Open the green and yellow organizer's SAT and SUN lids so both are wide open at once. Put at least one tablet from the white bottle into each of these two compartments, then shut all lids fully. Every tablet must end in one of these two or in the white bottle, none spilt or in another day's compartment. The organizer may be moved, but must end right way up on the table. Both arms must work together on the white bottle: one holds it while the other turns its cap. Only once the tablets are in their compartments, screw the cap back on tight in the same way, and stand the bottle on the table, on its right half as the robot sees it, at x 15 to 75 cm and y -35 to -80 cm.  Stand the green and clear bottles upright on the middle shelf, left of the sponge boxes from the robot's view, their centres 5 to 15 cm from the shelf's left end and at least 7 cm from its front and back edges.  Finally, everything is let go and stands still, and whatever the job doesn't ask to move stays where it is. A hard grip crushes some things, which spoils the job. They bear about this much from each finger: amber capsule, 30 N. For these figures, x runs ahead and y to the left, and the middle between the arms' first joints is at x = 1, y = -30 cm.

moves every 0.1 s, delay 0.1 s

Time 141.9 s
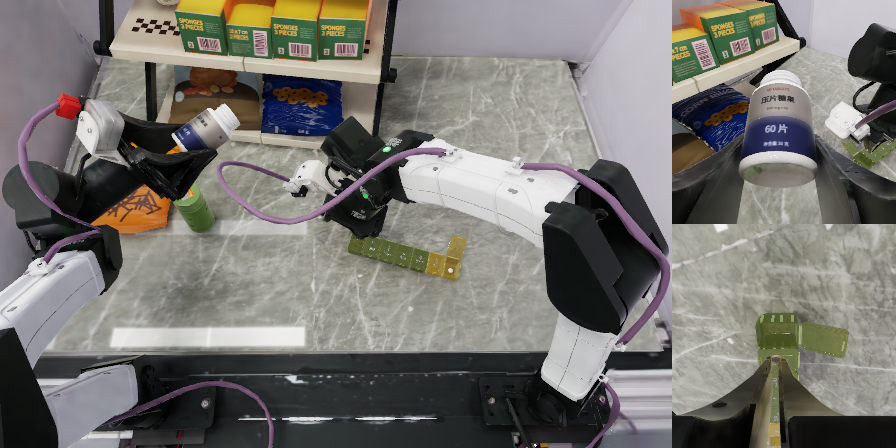C563 R508672334469595508529502596007 L455619347577483562563498422050

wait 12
R502507500
R502513500
R502518500
R502520500500499500500
R504520498
R504518498
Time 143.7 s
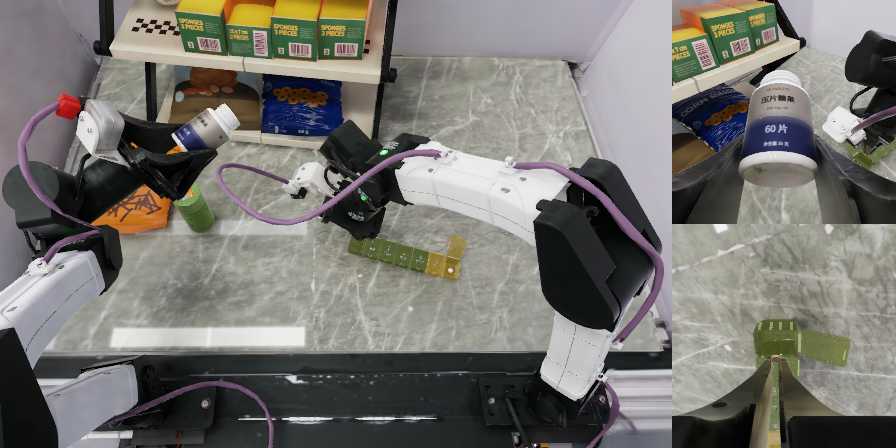C563 R508676334469595508529502596007 L455619347577483562563498422050

R504517498
R503515499
R504516498
R504516498
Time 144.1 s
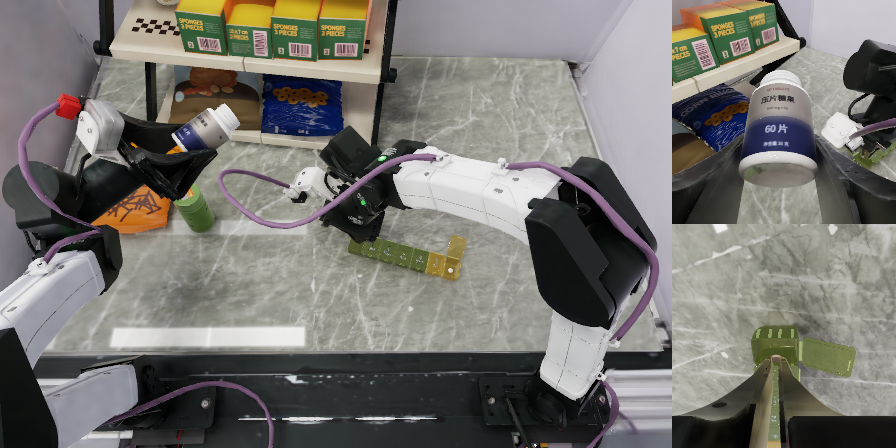C563 R508678335468595508529502596007 L455619347577483562563498422050

R504515497
R505513497
R505510497
R505508497
